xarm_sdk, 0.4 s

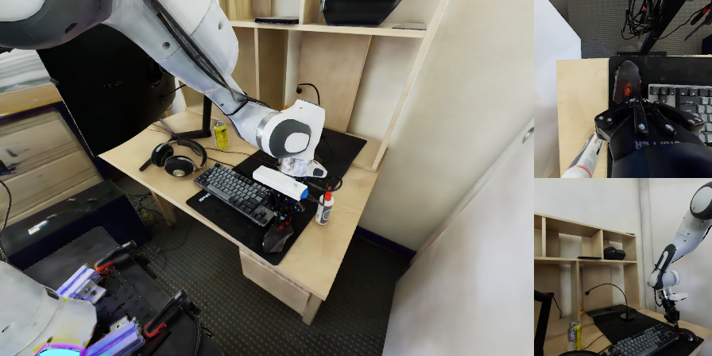R 507 -209 42, -33 2 -94, 3 100 1, 0. Camera 161 -418 555, 62 45 -65, 58 -81 -1
arm.set_servo_cartesian([506.8, -209.2, 41.5, 179.7, -19.6, 178.3])
arm.set_gripper_position(0)

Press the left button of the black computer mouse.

arm.set_servo_cartesian([507.8, -210.1, 54.1, 179.7, -19.8, 178.1])
arm.set_gripper_position(4)
